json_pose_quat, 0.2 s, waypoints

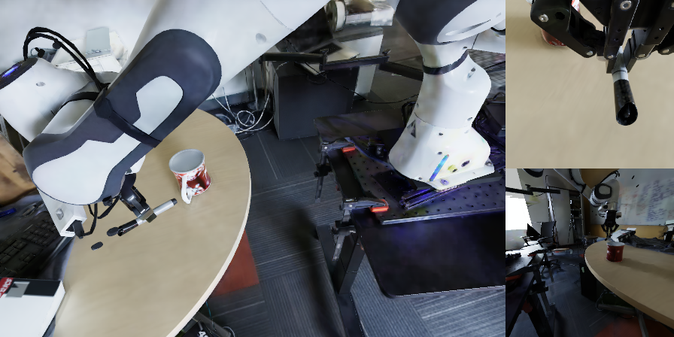R 660 87 102, -9 -9 -99, -62 79 -2, 15. Camera 417 458 559, 1 -71 -70, -99 9 -10
{"arm": {"position": [0.660, 0.087, 0.102], "rotation": [0.058, 0.325, -0.943, 0.030], "gripper": 0.015}}

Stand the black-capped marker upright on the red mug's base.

{"arm": {"position": [0.627, 0.042, 0.165], "rotation": [-0.108, 0.386, -0.915, -0.045], "gripper": 0.000}}
